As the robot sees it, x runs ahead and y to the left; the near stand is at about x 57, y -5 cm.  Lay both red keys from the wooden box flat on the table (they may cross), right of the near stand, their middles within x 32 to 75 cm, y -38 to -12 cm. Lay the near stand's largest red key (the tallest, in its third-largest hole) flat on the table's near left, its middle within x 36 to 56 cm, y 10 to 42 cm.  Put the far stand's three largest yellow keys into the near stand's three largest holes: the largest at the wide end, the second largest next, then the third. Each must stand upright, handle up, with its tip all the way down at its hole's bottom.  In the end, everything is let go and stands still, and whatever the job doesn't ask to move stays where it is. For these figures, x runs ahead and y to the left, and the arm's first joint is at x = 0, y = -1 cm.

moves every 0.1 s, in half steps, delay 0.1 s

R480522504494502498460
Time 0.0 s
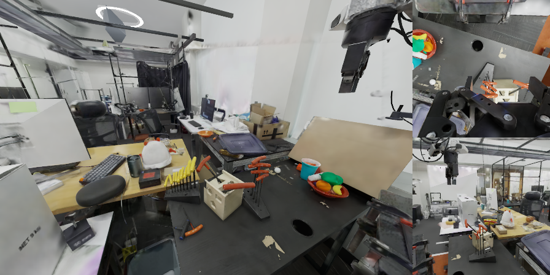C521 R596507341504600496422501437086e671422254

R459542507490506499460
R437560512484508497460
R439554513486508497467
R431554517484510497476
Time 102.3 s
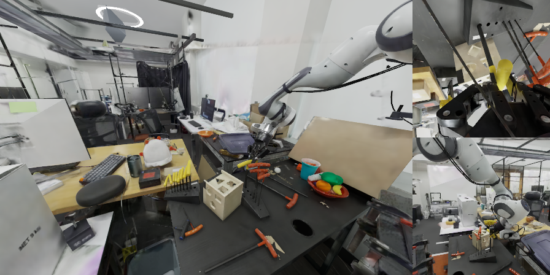C521 R560594398450573453545475414020e633470346

R503502499
R503502499
R503502499501500498514
R504502499501500498513
R504502499500500500513
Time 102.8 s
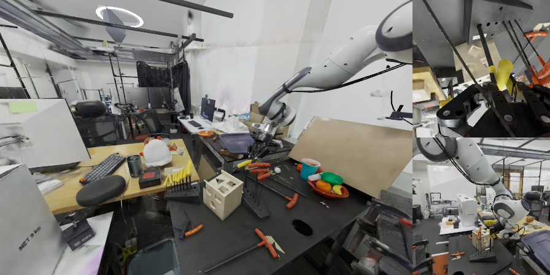C521 R560594398450573453545475414023e633470346

R503502499500500500506
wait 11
R500472500
R498444499500502500500
R492412510502512494500
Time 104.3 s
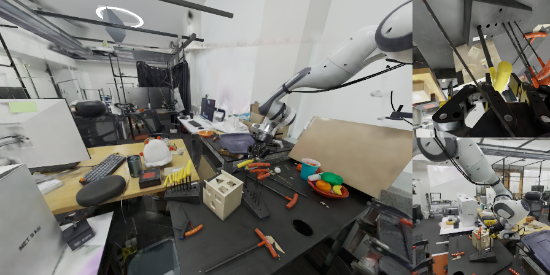C521 R561595398450573453544475414033e633469345

R485384518504524489500
R478380520508536484500
R472388520511546479500
R465408511512550477500
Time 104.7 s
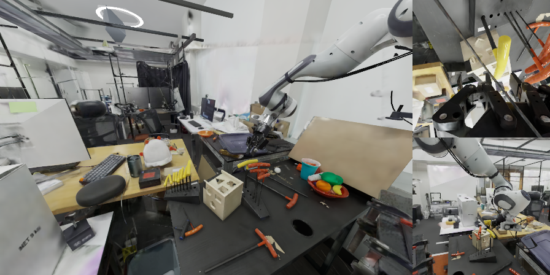C521 R557582403449577461534476409033e632462342

R461424504511552474500
R455440495511554474500
R452450492511554474500
R444460485512556477500
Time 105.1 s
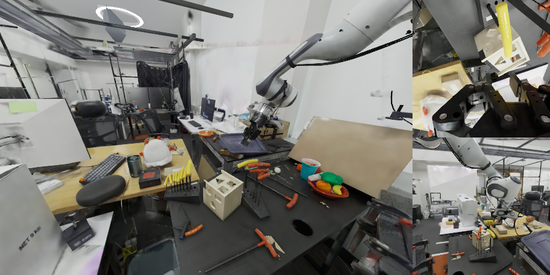C521 R549571406452585478508479403033e628452333

R437466481512556477500
R432474475514556477500
R432480471514554477500
R457484477510538482500
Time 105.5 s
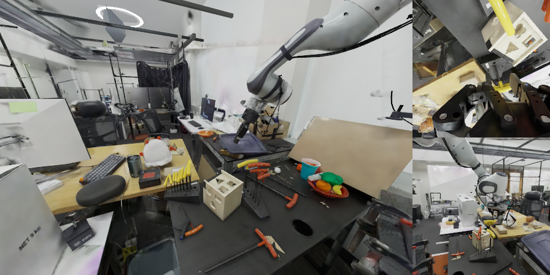C521 R536568404458590495480485403033e620447325

R457488477511538487500
R458490481513544487500
R472492488512536489500
R457496477513538492500
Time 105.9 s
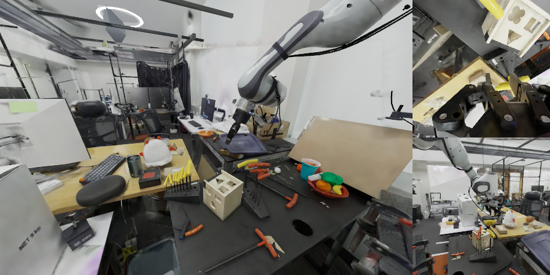C521 R527567400464593507460492409033e612446317

R446500471515540494500
R458504480515534494500
R448510474516536497500
R444516473518540498500
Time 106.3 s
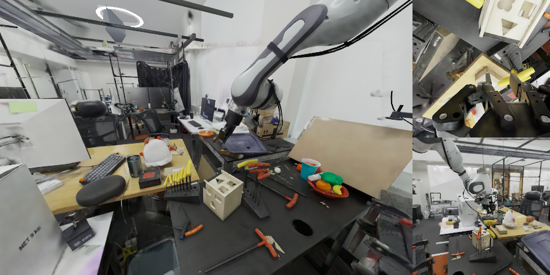C521 R518567395469593518445498416033e604447310

R454516480518536498500
R445520475519536500500
R439522473521540501500
R447518482520534503500
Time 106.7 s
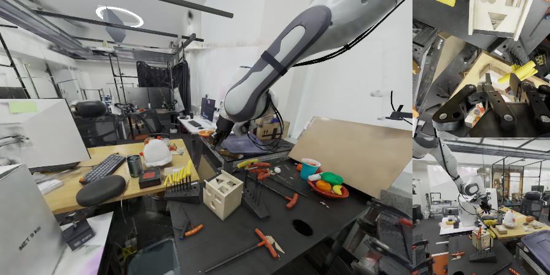C521 R510569389475592530431504428033e595450300

R436520478522534503500
R430522476523536506500
R437520485521532505500
R431522481524534504500
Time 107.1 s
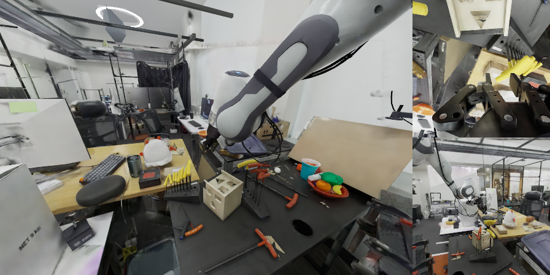C521 R502572382480589541419509442033e586457287

R427526478526536505500
R438522483522532503500
R432524477524534504500
R429528474524538504500
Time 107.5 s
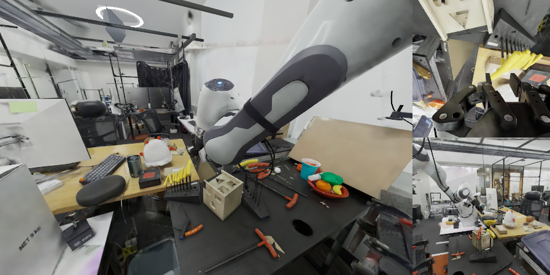C521 R493575376485584552410511457033e579469274

R436522483522534503500
R436536489524534504500
R443548500524534504500
R450552511522532503500
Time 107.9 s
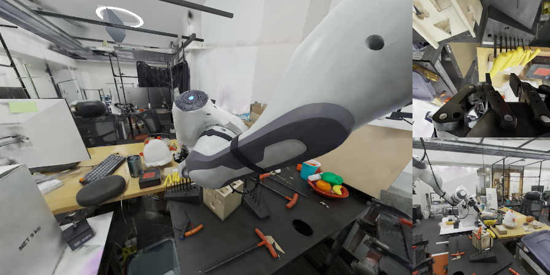C521 R485579370494579561404512474033e575483265

R463552521521524501500
R474548527516518501500
R483542532513514500500
R487532532508510501500
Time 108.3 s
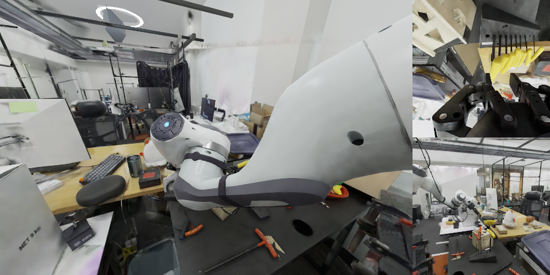C521 R480586370501574567402512487033e573496265

R490524530506508500500
R490518524506508500500
R491516520504508499500
R492518518504508499500e500518538
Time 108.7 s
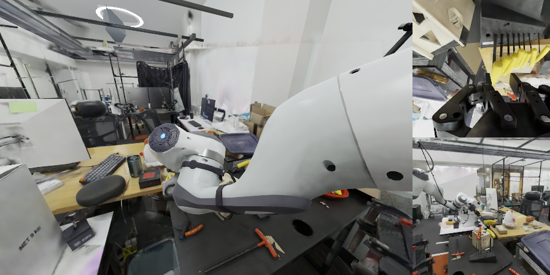C521 R480590373503572569401512491033e573502269

R494518517504506501500e500516538
R496516513
R495514509
R494510504
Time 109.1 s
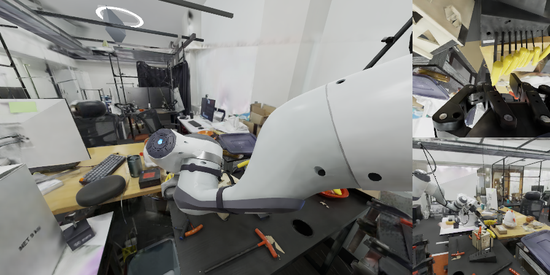C521 R479591375504570571401513494033e573504271

R495508503
R497508501
R497508501
R499508502
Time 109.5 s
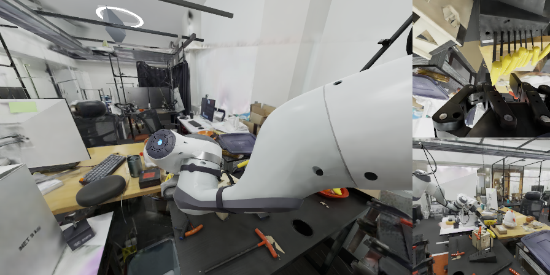C521 R479592375504570571401512494033e573504272

R499504502
hold
hold
hold
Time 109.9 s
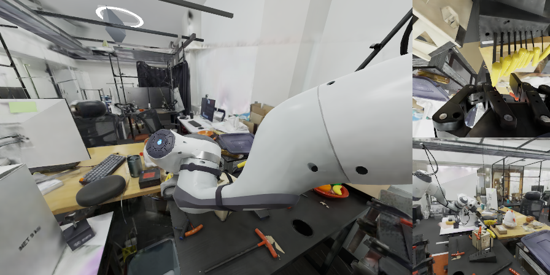C521 R479593376504571571401512494033e573505274

hold
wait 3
R502512513
R502522524501500498500
R501526528
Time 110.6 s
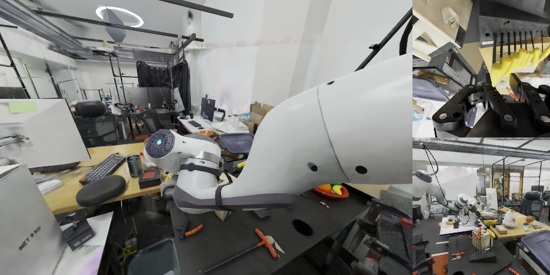C521 R479593376505571570401512495033e573505274

R498530531
R495528528
R492526523501500498500e505522546
R492520516e505516542
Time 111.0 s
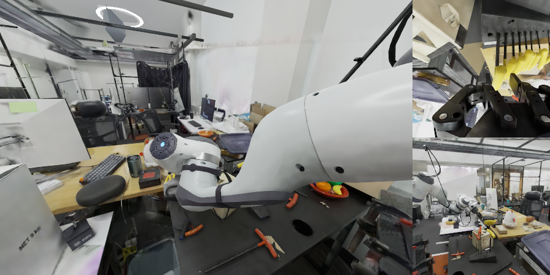C521 R480596380506571570401513495033e573508278

R491518514
R493514515
R493516515
R496518511
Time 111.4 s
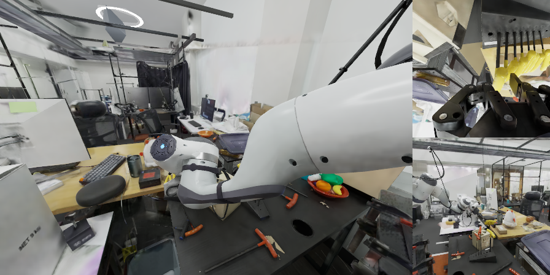C521 R480598382507571570401514496033e574509283

R496518507
R497516503
R496512501
R496510501
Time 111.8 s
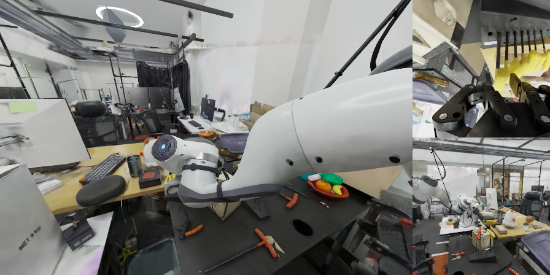C521 R479599383507571570401513496033e574511285

R497508501
R497508501e501500509
R499508502
R500506500
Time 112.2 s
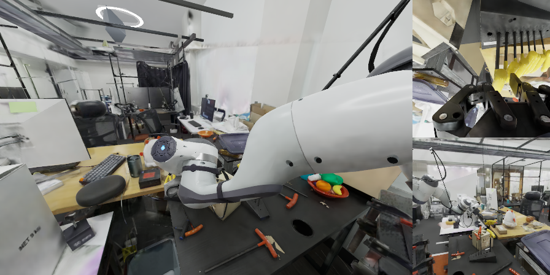C521 R479600383506570571401514495033e574511286

hold
hold
hold
hold
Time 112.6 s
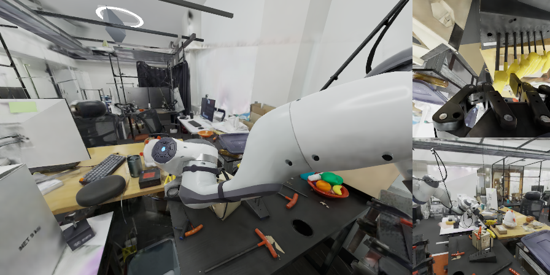C521 R479600384506571571401514495033e574511287

hold
hold
R500498500500500500468
R500498500500500500468
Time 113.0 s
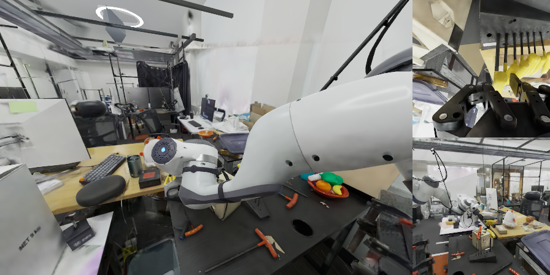C521 R479601383506570571401514495031e574512287

R500498500500500500471
R500498500500500500481
R500498500500500500481
R500498500500500500481
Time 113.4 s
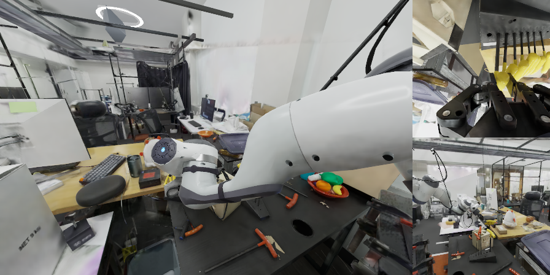C521 R479601384506570571401514495020e574511287

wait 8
R500492500
R500486500
R500480500
R501478498
R501476496
R501478496
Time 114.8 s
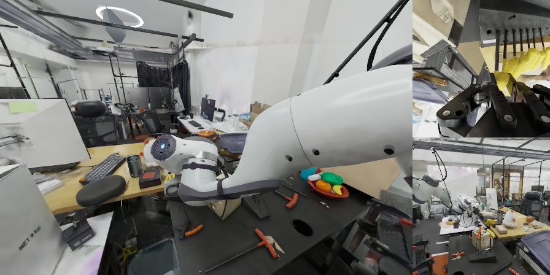C521 R479598384506570571401513496020e574510286

R504478495e495466490
R504478495e496466492
R504478495
R504480499
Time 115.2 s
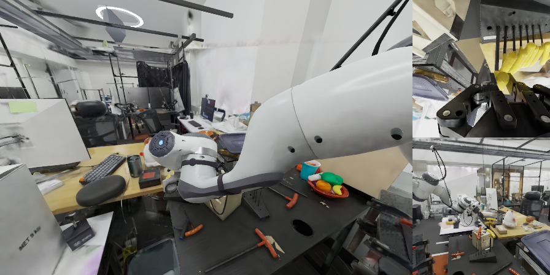C521 R478595384506570571401514495020e574507286

R506482500
R506482500
R506482500
R504480499
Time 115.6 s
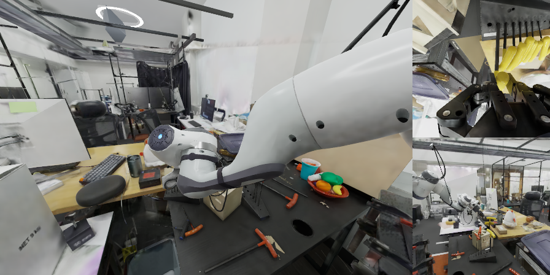C521 R478592384506570571401513496020e573504285

R504480499
R505480497
R507486498
R509492499
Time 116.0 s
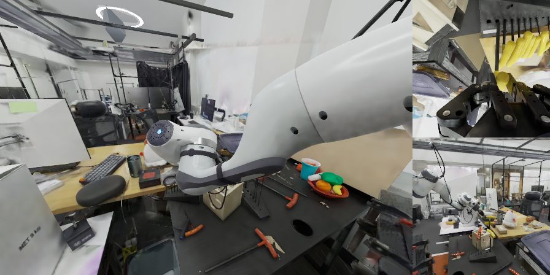C521 R478589383506571571401512496020e573502285

R508496501
R508500501
R508500503
R506500502
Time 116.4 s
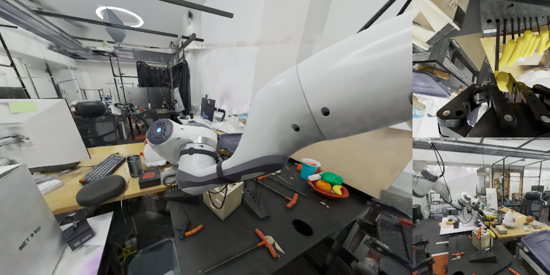C521 R478588383506571571401512496020e573501284

R504498501
R504496501
R501496503
R501496503
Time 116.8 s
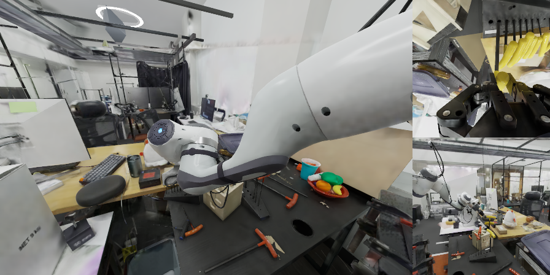C521 R479588383506571570401514495020e573500284

R499496502
R499498502
hold
hold
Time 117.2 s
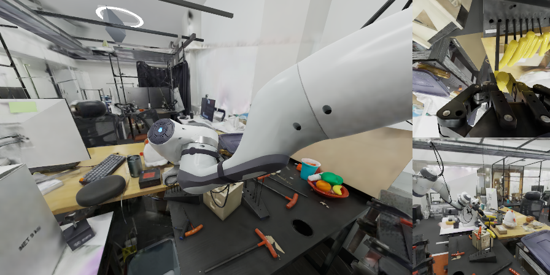C521 R479588383506571571401514495020e573500283

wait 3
R513460517496492501490
R525416532492484499490
R547390548483474494490
R567380552475468492490
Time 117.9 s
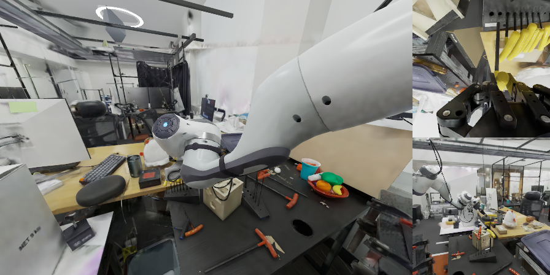C521 R479583387502570571402514489020e574495284

R578404545470462490490
R579438535465456490490
R574464525465452490490
R568472523465450490490
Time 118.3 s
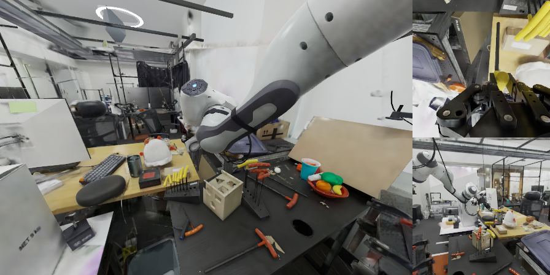C521 R489568398494577563406518470020e578476289

R563470526467448491490
R559460531468448494490
R559454537470448496490
R562452540472448497490
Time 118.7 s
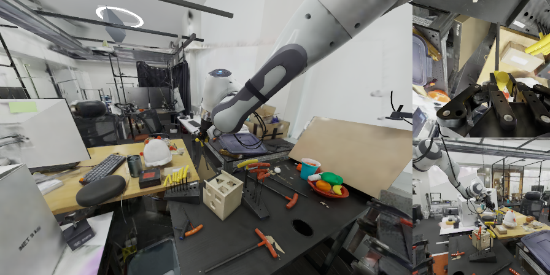C521 R500566404486587547418517445020e588463302

R569458538475450498490
R576466536477454499490
R564474524481464500490
R568482519484466503490
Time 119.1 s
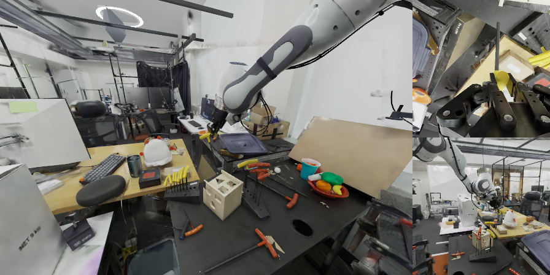C521 R511562412478592533435512425020e600456315

R571486516486468504490
R581490517487466506490
R592490521491468508490
R598492523492470510490
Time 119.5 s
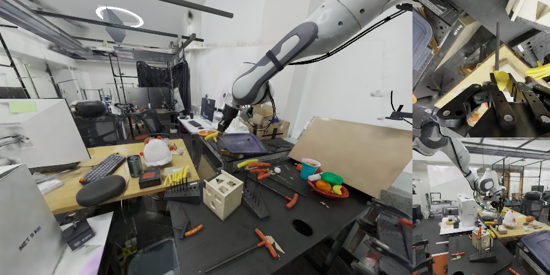C521 R521562415472593524450507414020e610452322

R599492521494472513490
R573488516496480511490
R573490516500482513490
R573492514501482515490
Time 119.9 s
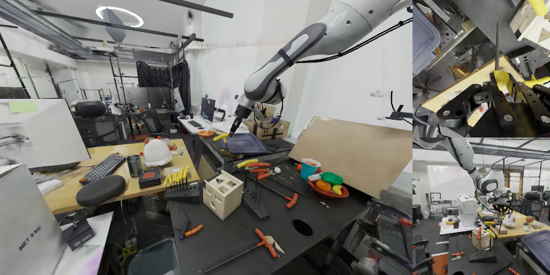C521 R535564418467593516463503407020e621449327

R582496515502480518490
R573494516501486515490
R578494520504486514490
R580492521503486516490
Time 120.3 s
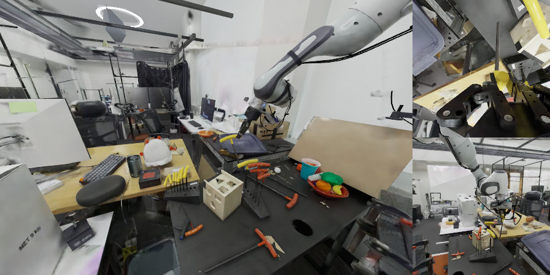C521 R546566419460591512474501404020e630448331

R583492522502484518490
R571490522503488516490
R576492526503486516490
R576496524503484516490
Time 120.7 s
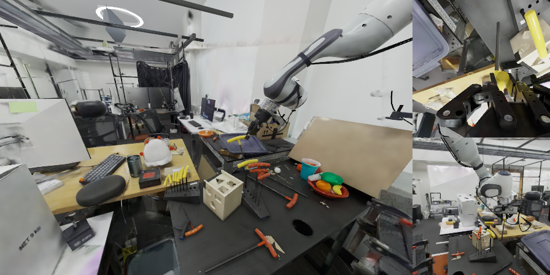C521 R558568421454588509483501401020e640447334

R581500523502482518490
R566498524501488517490
R568502523500486519490
R569506519499482521490
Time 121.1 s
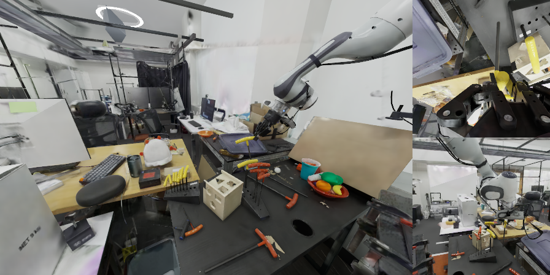C521 R570570422449586506493503400020e650448335

R577508516501478523490
R559502520500484519490
R556504504501482522490
R549508487502476526490e585532510
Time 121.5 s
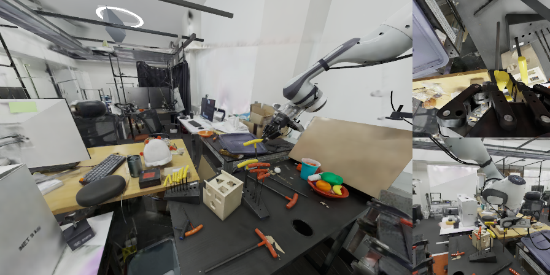C521 R582574421444583500505503400020e660450337

R543506479502476526490e584530507
R536510463502478526490
R526512456502478524490
R515510450503480522490
